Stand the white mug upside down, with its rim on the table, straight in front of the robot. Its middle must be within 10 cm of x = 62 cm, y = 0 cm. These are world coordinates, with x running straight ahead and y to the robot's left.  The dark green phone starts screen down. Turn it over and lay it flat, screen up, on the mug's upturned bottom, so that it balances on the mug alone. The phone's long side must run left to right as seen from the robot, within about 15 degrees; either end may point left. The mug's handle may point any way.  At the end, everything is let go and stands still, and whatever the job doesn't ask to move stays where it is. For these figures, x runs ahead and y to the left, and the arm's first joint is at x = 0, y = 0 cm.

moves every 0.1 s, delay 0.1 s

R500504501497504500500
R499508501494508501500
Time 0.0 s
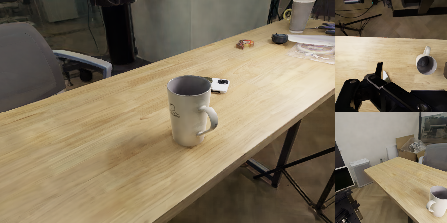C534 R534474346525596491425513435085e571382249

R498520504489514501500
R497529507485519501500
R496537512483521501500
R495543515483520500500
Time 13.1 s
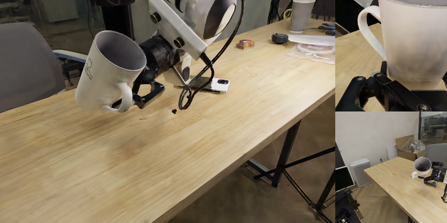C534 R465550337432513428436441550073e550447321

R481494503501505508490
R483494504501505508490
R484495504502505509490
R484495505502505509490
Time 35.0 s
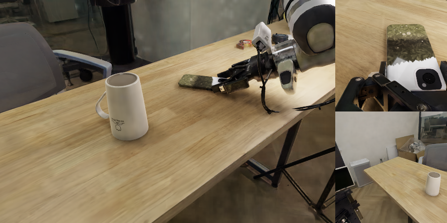C534 R530583405418547532536499593076e577449324

R497422494518485509490
R498419491520483511490
R499420489521483512490
R498432487521482512490
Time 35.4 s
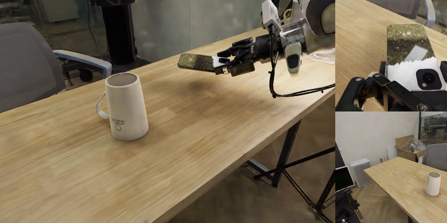C534 R530566407412537530525483595076e580442322

R497443487521482512490
R496460487537480504490
R495472491551480497490
R495480493544485496490
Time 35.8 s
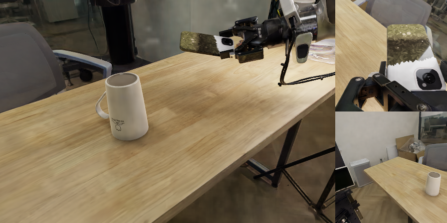C534 R530554405406525523510457590076e584439321

R494483494551484494490
R495484495559483492490
R496484495565481490490
R498485495552485493490
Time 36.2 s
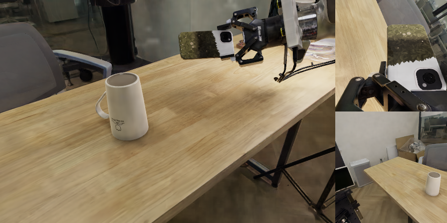C534 R530553405405524522492417556076e585439320

R498486495554485492490
R498486495555485492490
R497487495558484491490
R494486492548484498490
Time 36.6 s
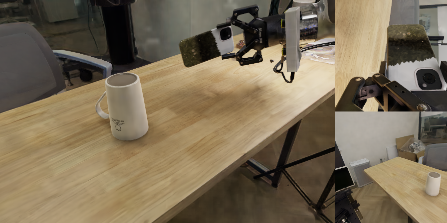C534 R530552405405524521478403509076e586439320

R492484490537483504490
R484478484529482509490e509515502
R479474481526482512490
R473470476523483512490
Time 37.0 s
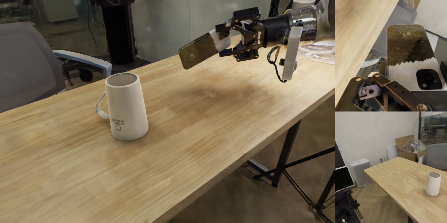C534 R527550402403518515478410462076e588441321

R468467473521484511490
R470468474518486510490
R470466472517486509490
R469465469517486509490
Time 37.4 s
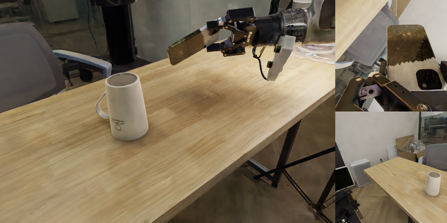C534 R519545396400508505491419443076e587443321

R471466468515486509490
R469464465515486509490
R469462463516486508490
R471462464516486508490
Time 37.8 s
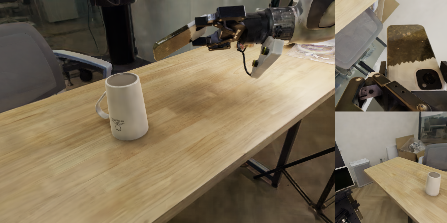C534 R510540389400501494503428431076e585443321

R471460463516486507490
R471459462516486507490
R473460463515486507490
R472460461516486507490
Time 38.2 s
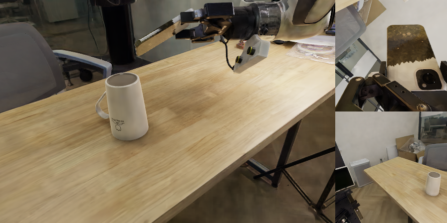C534 R500534382401497484515440422076e583441321

R472460460517486508490
R474461462516486507490
R474461461516485508490
R473460461517485508490
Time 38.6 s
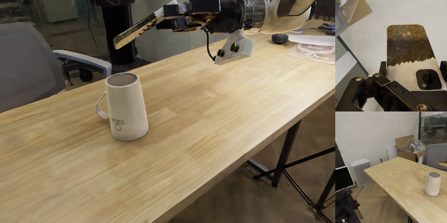C534 R491527374404494472527453416076e579438321

R478464465516486507490
R481474466517485507490
R483484467519484508490
R490499474519484508490
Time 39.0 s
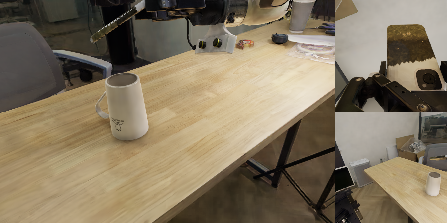C534 R482522366408494461539469413076e575436321

R495508482516485508490
R499513490513487508490
R502514494510489508490
R503512496508491508490
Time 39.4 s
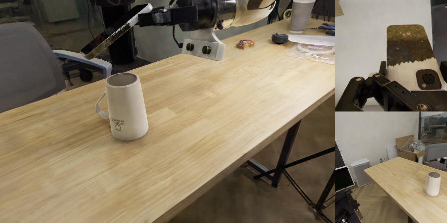C534 R479527361413498450549484415076e572439322

R503505498506493506490
R503501498506493506490
R504498498506492505490
R504497497506492505490
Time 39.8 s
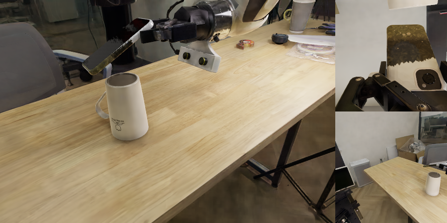C534 R479532361415498447553490416076e571446323

R504497497506492505490
R504498497506492505490
R504498497505492505490
R504496497504493504490
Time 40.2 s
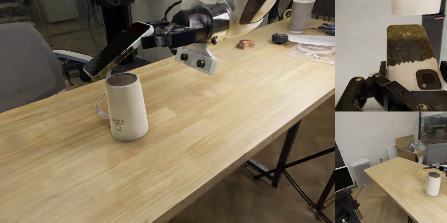C534 R479535361417499444556496417076e570449324

R505493497503494504490
R505491497502495503490
R505489497501495503490
R505489496501495503490
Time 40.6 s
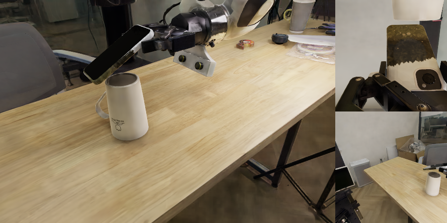C534 R479536361418499443557498418076e569451324

R505489496501495502490
R504491497501496502490
R503494499
R501496499
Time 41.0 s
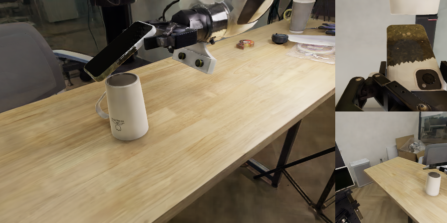C534 R480534360420499440560500420076e569451324

R500498499
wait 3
R498509499
R497519498
R497526498
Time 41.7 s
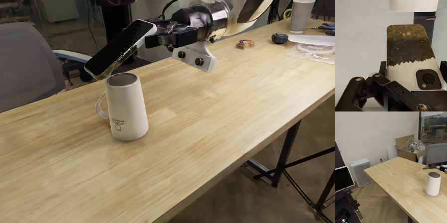C534 R480534360421498439561500421076e569452325

R496531499
R496530501
R497528504
R498525505
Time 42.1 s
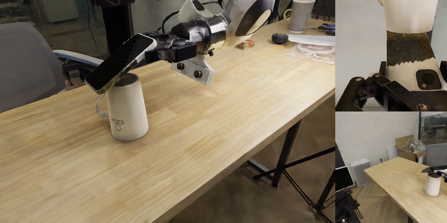C534 R479540358421497439561500421076e569457325

R498524506
R499523505
R499522505
R500523505502501498490
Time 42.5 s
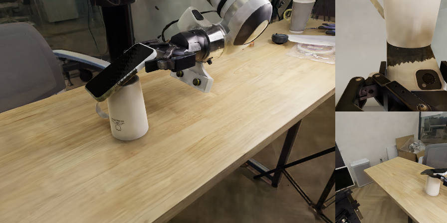C534 R479545358421496439561500421076e568462325

R500521504502501498490
R501521504502501497490
R501522504502501497490
R501523504502501497490
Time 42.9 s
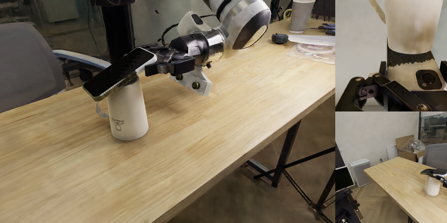C534 R479547358421495439561500421076e568464325

R501524503502500497490
R501522503502500497490
R501519503502500497490
R501517502502500497490
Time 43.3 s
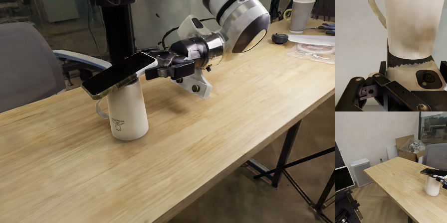C534 R479549359421495439561500421076e568467325

R501515502502500497490
R501513502502500497490
R501512502502501497490
R501509501501501497490
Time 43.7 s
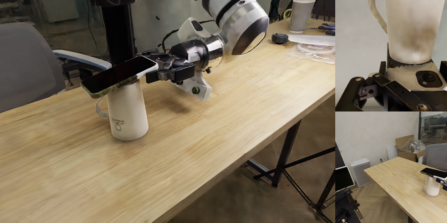C534 R479551359421496439561500421076e567468325

R500506501
R500503500
hold
hold
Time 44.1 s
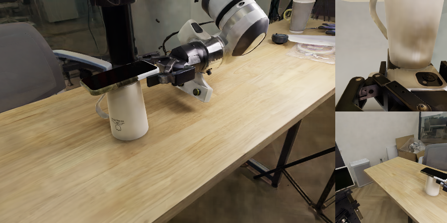C534 R479553359421498439561500421076e567469325

R500500500500500500514
R500500500500500500509
R500500500500500500509
R500497499500500500505
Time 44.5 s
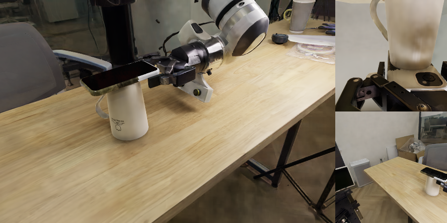C534 R479554360420499439561500420082e567469325

R499493498
R498492498
R498492498
R499492499
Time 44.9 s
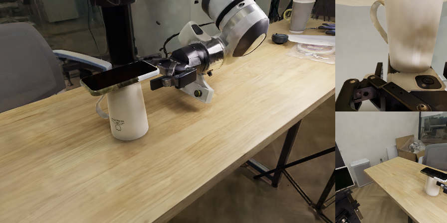C534 R479555359420500440560500420085e567469325

R499492499
R500493499
R501494499
R511495506
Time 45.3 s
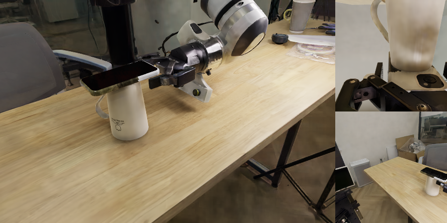C534 R479554359421499439561500421085e567468325

R520497513
R530498521
R537499528
R540490531
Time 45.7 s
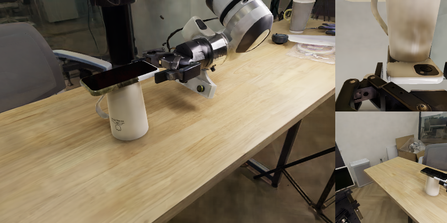C534 R483551362420499439561501420085e568468325

R540482532
R535477528
R530476525
R519485516498499498500
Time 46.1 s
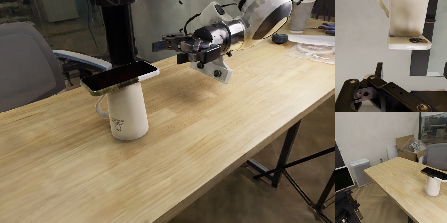C534 R494544371420498440560503420085e573469325

R510494508498499497500
R504501503498498497500
R502505500498498497500
R502505500498498498500
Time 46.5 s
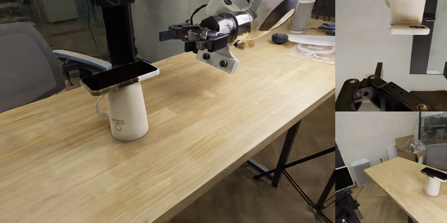C534 R497540373420497440560502420085e575468325

R501505501498499498500
R501505502
R500505502
R500505501
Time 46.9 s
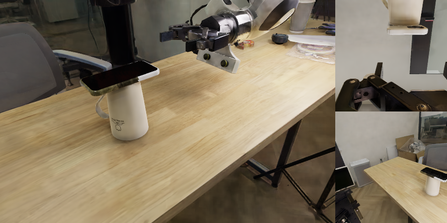C534 R498540373420498440560500420085e575469325

R500503501
hold
hold
hold
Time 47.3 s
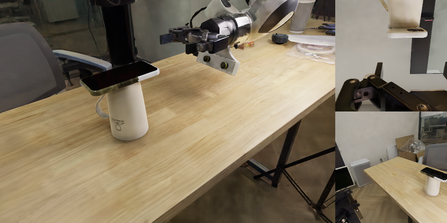C534 R498542373420498439561500420085e574470325

hold
hold
hold
hold
